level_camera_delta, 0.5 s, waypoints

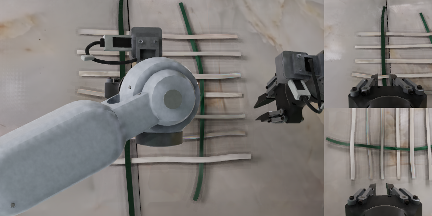R 353 817 236, -13 99 -1, -6 1 100, 24. L 98 815 269, -2 94 34, 100 0 7, 25. Camera 872, 19 94 27, 98 -20 0

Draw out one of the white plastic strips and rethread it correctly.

R477527504500501501499 L499525519500503500499
